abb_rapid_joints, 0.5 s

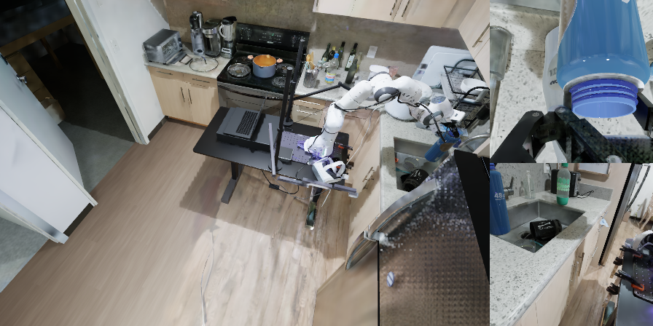R joints -1 23 9 -107 -22 175 17, 786 130 212, 71 11 -70, -15 99 0, 63. Camera -202 -1420 1326, -19 61 -77, 95 30 0
MoveAbsJ [-0.6,22.6,8.6,-107.4,-21.7,175.1,16.9], vmax, fine, tool0;
g_MoveTo 62.7;

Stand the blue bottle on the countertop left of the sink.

MoveAbsJ [3.7,8.1,11.9,-112.4,-24.3,164.1,25.4], vmax, fine, tool0;
g_MoveTo 22.7;
